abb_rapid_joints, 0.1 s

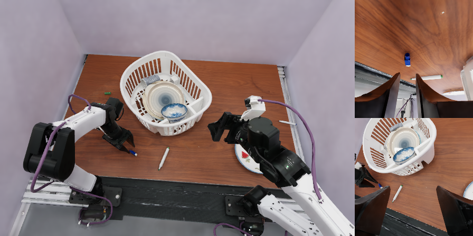R joints 39 42 50 -32 13 31, 217 -151 274, 82 40 -41, 23 -89 -40, 87. L joints -10 88 48 -53 11 -68, 197 205 50, -9 -19 -98, 85 -52 2, 29. Camera -122 -12 906, 49 2 -87, 7 -100 1
T_ROB_R: MoveAbsJ [38.8,42.3,50.0,-32.1,12.5,31.0], vmax, fine, tool0;
T_ROB_R: g_MoveTo 87.2;
T_ROB_L: MoveAbsJ [-9.6,88.3,48.2,-52.6,10.9,-67.8], vmax, fine, tool0;
T_ROB_L: g_MoveTo 29.4;

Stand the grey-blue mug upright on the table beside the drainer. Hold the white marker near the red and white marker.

T_ROB_R: MoveAbsJ [36.7,42.5,50.0,-32.4,10.2,29.3], vmax, fine, tool0;
T_ROB_L: MoveAbsJ [-9.3,88.1,48.9,-52.9,10.9,-66.5], vmax, fine, tool0;
T_ROB_L: g_MoveTo 29.9;
